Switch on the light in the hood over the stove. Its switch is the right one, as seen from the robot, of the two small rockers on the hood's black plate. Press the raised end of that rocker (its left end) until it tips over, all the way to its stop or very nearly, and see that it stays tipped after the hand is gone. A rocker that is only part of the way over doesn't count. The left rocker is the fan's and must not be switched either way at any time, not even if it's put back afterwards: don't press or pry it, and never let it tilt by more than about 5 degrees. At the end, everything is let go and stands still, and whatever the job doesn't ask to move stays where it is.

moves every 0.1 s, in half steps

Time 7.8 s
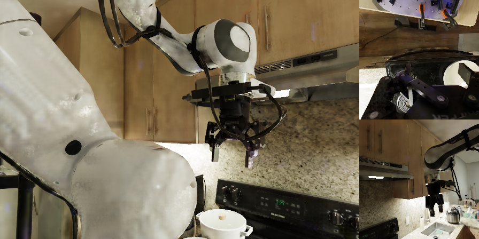C497 R531527369489599493432497573087e450448295

R509480507505500494460
R519458512509502489460
R540418526516502480460
R557384534523504470460
R570364539528504465460
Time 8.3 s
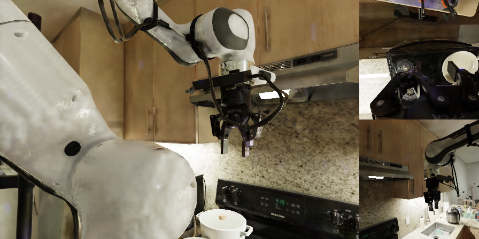C497 R536518374498600501431498573049e448449294

R578356538528506463460
R585358537528508463460
R589364537526508462466
R592368540526508464476
R594372542526508464486
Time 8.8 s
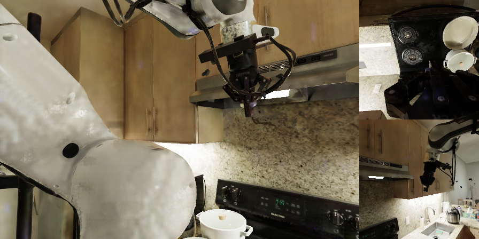C497 R550492382521596520433499574002e446450292

R598374544526508464500
R604376547524508464500
R608380549524508464500
R611382552524508466500
R615386554524508466500
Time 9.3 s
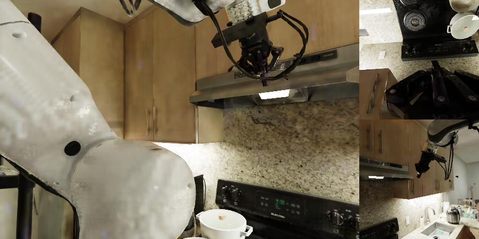C497 R566469392542583537435500576000e449448295

R617388556524508466500
R620394561524508466500
R622396565524508466500
R626402569524508466500
R627406571526508466500
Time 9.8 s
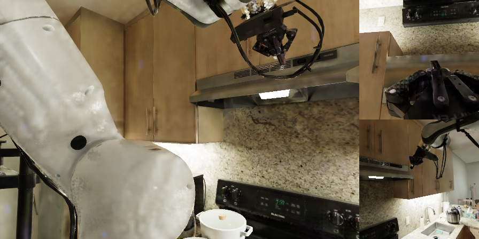C497 R586450403560564549437500577000e457443302

R618422566521508470500
R608436561519508474500
R601444557517508476500
R576458542512506483500
R574462544512506485500
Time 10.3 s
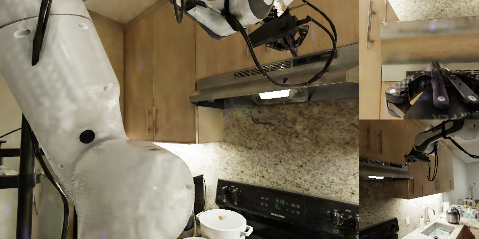C497 R602440414569548554439500579000e468440311

R575462548512506483500
R581460553512506483500
R570470545510504485500
R568478545507504491500
R560480540503504494500
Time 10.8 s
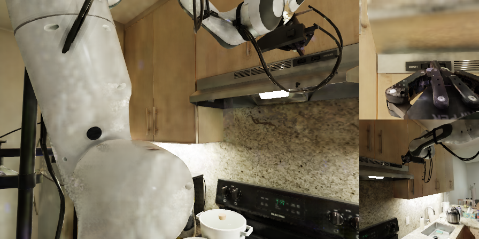C497 R612436421573539556440500580000e476438317

R556480538
R551480533
R545482529
R540486524
R534490520
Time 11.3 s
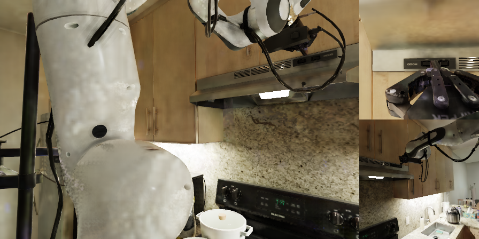C497 R618435426574538556440500580000e483438322

R530492517
R528494517
R528494517
R527494515
R521494510
